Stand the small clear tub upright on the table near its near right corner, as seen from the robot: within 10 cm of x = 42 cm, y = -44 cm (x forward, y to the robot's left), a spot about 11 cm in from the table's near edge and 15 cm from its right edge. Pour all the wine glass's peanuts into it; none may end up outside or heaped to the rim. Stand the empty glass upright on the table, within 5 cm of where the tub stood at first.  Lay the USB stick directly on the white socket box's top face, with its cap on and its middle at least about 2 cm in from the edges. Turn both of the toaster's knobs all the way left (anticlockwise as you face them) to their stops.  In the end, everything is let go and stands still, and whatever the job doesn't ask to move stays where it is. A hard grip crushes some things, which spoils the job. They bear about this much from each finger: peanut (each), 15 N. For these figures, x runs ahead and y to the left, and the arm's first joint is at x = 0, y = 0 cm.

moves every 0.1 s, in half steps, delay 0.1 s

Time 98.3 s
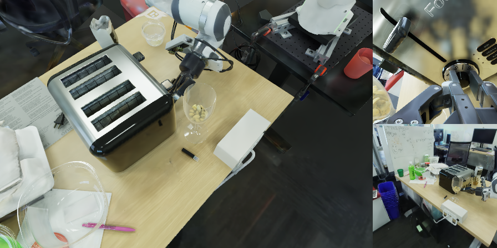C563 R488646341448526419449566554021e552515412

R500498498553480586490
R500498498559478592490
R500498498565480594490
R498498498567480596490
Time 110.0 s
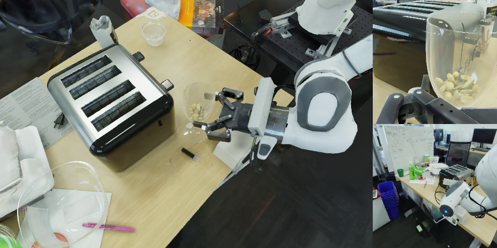C563 R508626326409522535535497594087e633524347

R477514485496492504500
R477514485496494504500
R476514487496494506500
R478512487498494504500
R484510489498496504500e488514494
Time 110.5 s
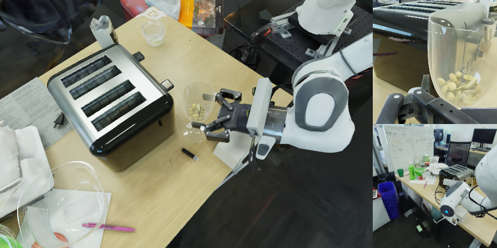C563 R506627325408522533533499594087e633525346

R490506492
R498502494
R502500496
R506500498
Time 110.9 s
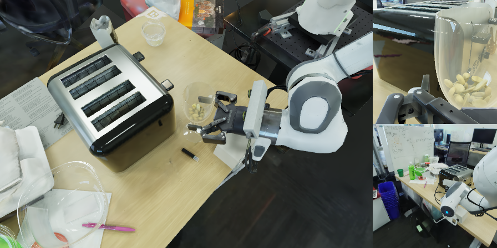C563 R505628324407520531532500595087e632527346

R506500502
R506498504
R504496504
R504494504
